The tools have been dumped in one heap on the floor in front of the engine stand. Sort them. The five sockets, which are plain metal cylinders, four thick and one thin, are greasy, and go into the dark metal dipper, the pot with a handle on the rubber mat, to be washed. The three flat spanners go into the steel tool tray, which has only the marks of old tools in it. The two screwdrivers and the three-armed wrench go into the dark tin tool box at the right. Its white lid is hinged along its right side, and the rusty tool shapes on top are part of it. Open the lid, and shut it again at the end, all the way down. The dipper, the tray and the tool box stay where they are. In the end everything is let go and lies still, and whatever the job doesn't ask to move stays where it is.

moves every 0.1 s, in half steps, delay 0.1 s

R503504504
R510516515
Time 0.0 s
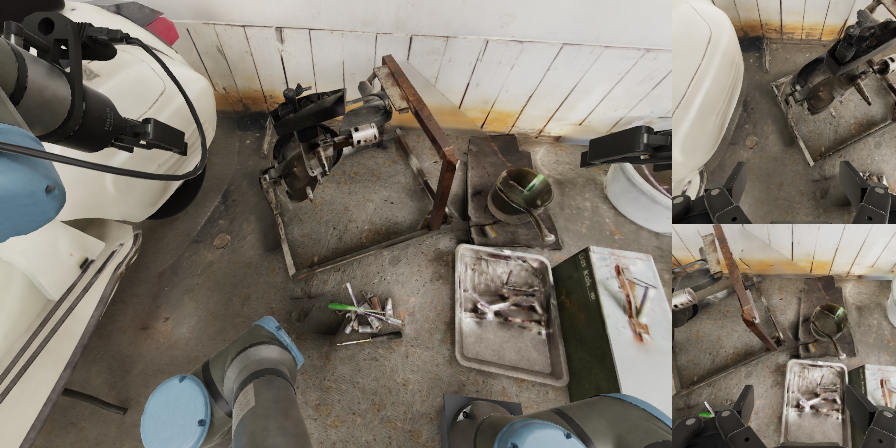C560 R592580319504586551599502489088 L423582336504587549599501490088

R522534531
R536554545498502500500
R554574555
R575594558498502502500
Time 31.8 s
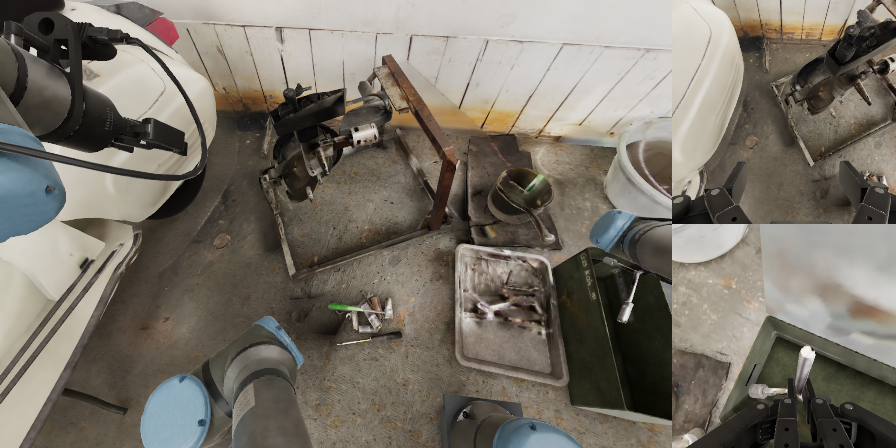C560 R685679315530595507520501402010 L423582336504587549599501490088

R498536498
R498536498
R498536498
R500534500
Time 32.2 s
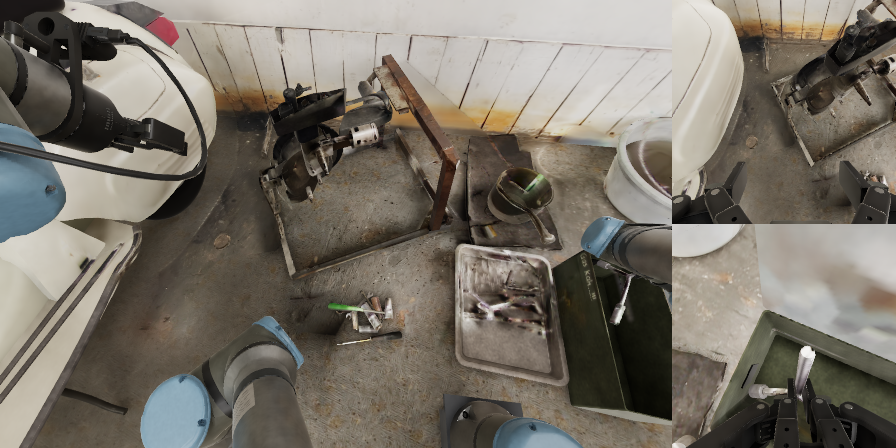C560 R685685315530595507520501402010 L423582336504587549599501490088

R498536498
R498536498
R498536498
R500534500
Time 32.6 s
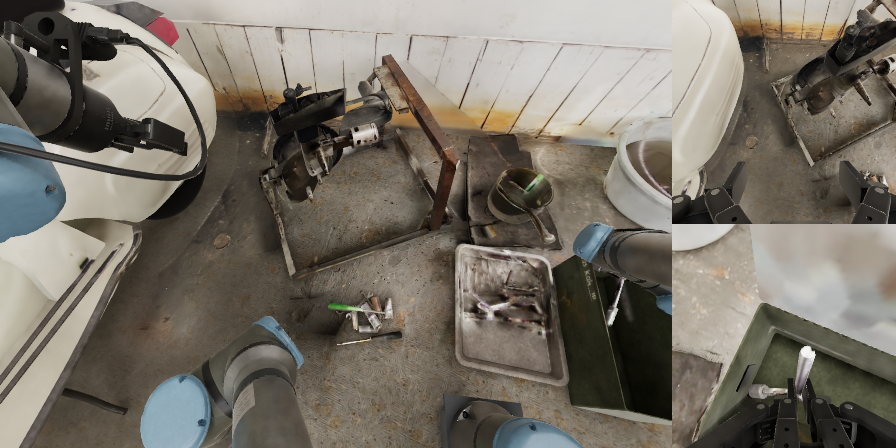C560 R685691315530595507520501402010 L423582336504587549599501490088

R498534498
R498534498
R498536498
R500536498
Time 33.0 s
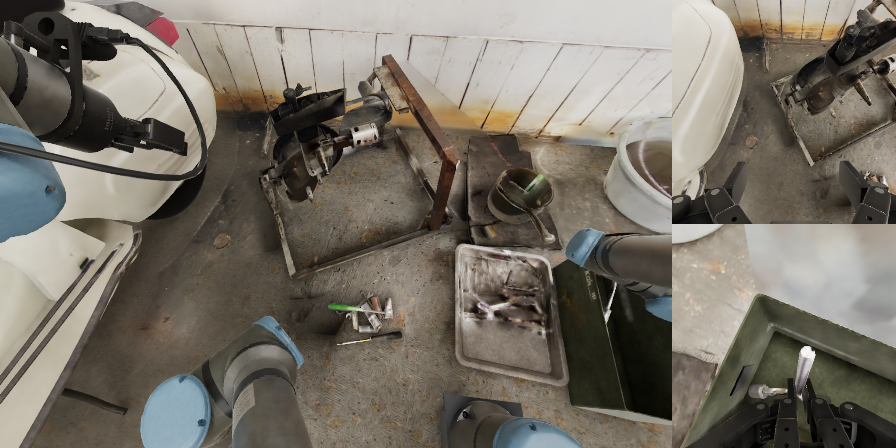C560 R685696315530595507520501402010 L423582336504587549599501490088

R498536498
R498534498
R498534498
R498536498
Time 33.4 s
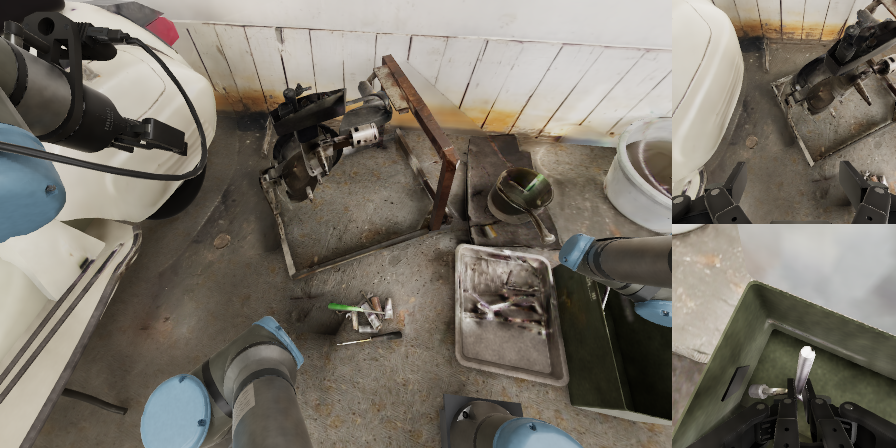C560 R685702315530595507520501402010 L423582336504587549599501490088

R498536498
R498536498
R498534500
R498530500
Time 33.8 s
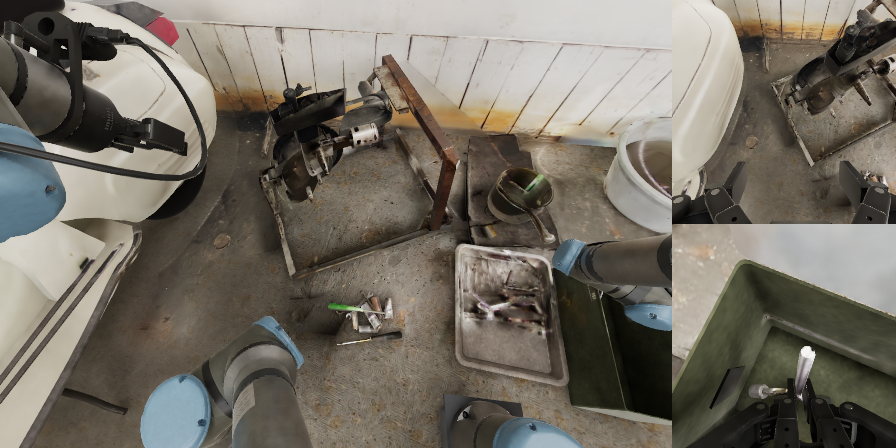C560 R685708315530595507520501402010 L423582336504587549599501490088

R500524500
R500516500
R500510500
R500506500500500500516
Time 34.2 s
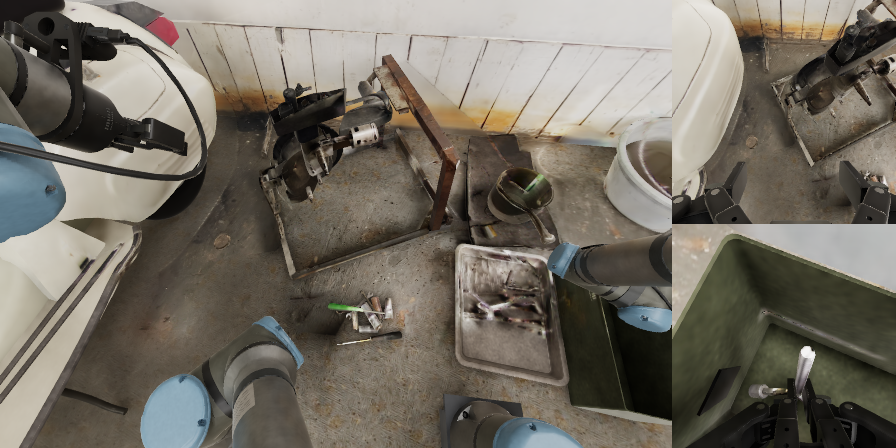C560 R685712315530595507520500402010 L423582336504587549599501490088

R500504500500500500516
R500502500500500500516
R500500500500500500505
R500494500
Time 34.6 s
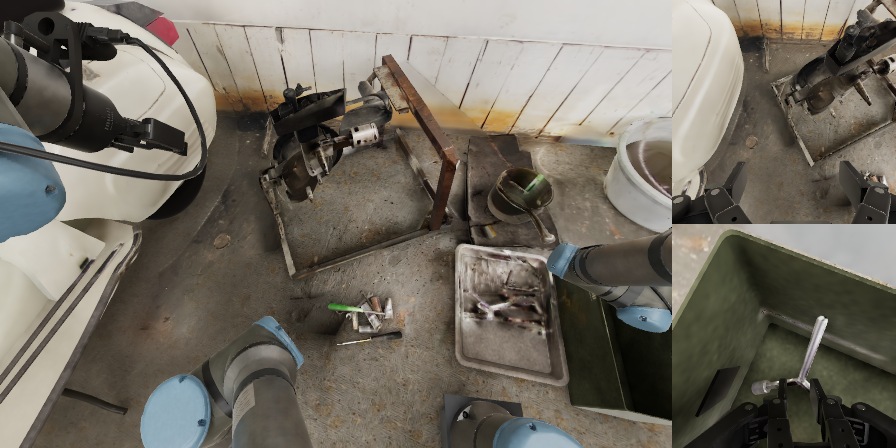C560 R685713315530595507520500402026 L423582336504587549599501490088

R498488500
R500478500
R500472500
R500470500
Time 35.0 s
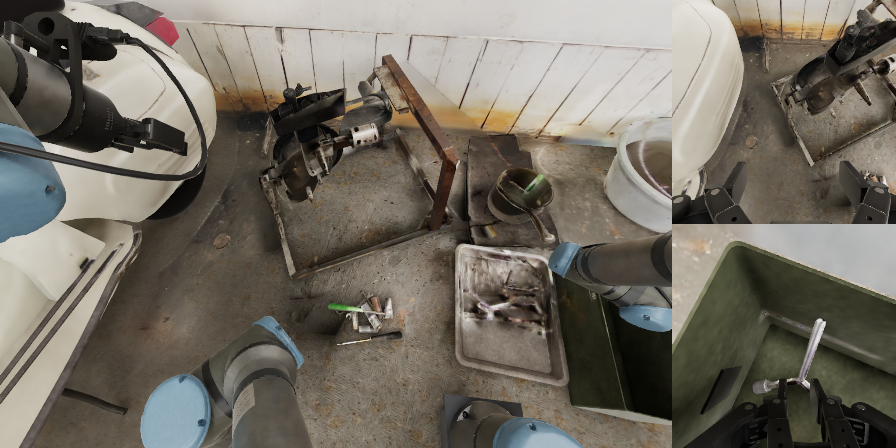C560 R685710315530595507520500402026 L423582336504587549599501490088

R498468500
R498468498
R498468500
R498470500
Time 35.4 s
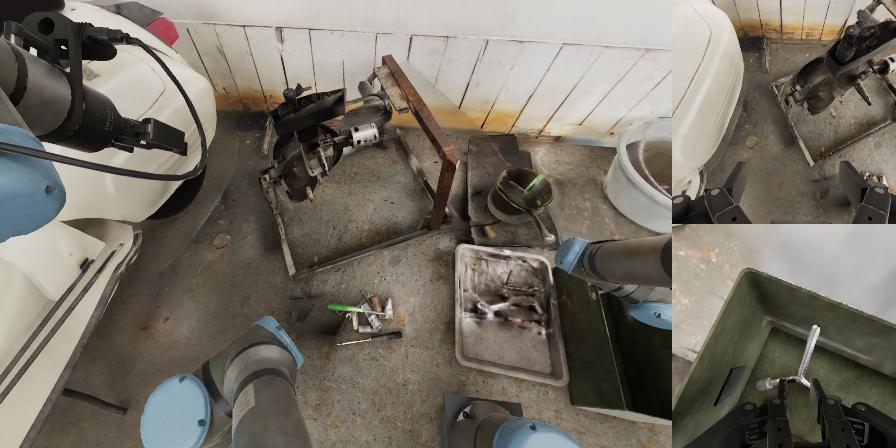C560 R685705315530595507520500402026 L423582336504587549599501490088

R500470500
R500468500
R500466500
R500466500
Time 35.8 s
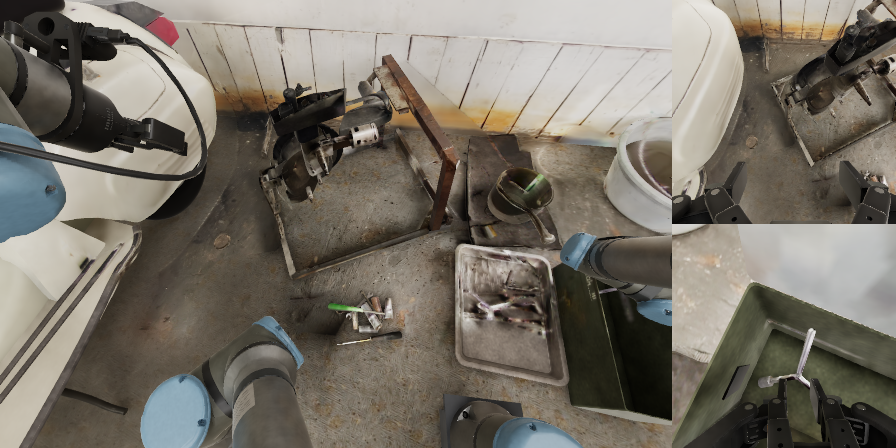C560 R684700315530595506520500402026 L423582336504587549599501490088

R500468502
R500468502
R500468502
R500466500
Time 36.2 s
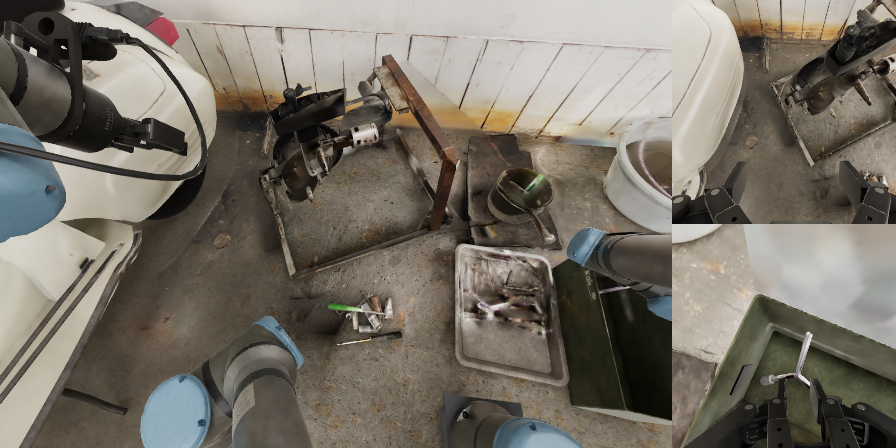C560 R684694315530595506520500402026 L423582336504587549599501490088

R500468502
R500466502500500500517
R500468502500500500517
R500466500500500500515
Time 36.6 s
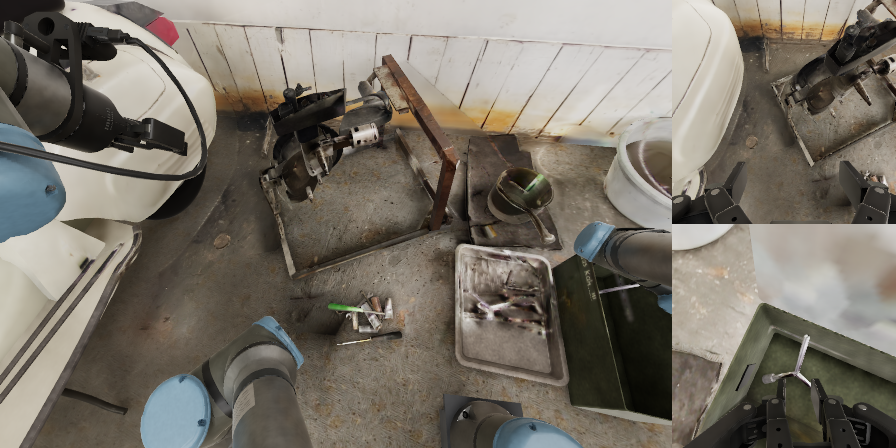C560 R685689315530595506520500402035 L423582336504587549599501490088

R500468500
R500478502
R500490502
hold
